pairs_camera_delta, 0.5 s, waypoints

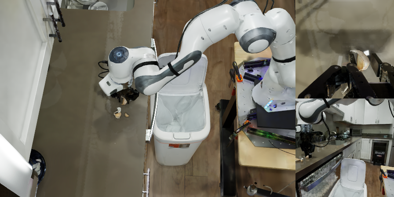R -101 6 1551, 0 46 89, 99 14 -7, 33. Camera 1403, 1 -45 -89

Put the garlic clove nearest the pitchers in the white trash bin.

position x=+3 y=-4 z=-10 rotation rx=+0.2 ry=-0.1 rz=+0.3 grip=-33
